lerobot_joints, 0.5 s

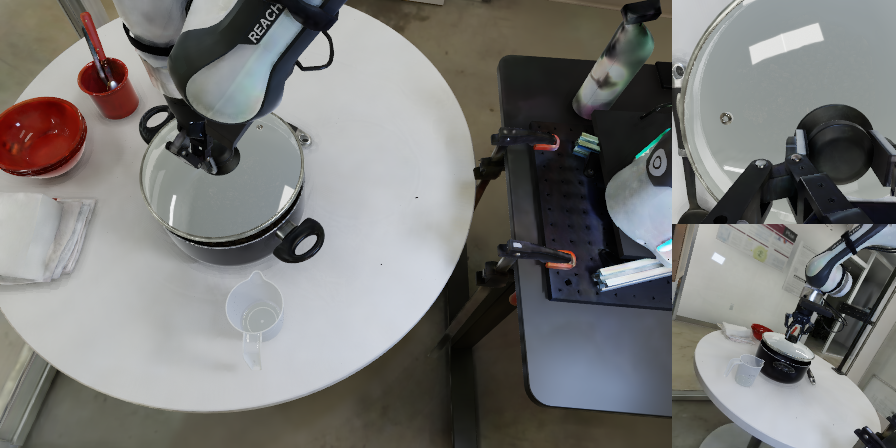R joints -3 34 0 -108 0 142 23, 630 -28 173, -1 -1 -100, 43 90 -1, 46. Camera 431 378 775, 3 -45 -89, -100 -7 0
{"j1.pos": -2.7, "j2.pos": 34.4, "j3.pos": 0.2, "j4.pos": -108.1, "j5.pos": -0.1, "j6.pos": 142.2, "j7.pos": 23.2, "grip.pos": 53}

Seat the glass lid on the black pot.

{"j1.pos": -2.6, "j2.pos": 36.4, "j3.pos": 0.2, "j4.pos": -107.8, "j5.pos": 0.0, "j6.pos": 143.9, "j7.pos": 23.2, "grip.pos": 7}
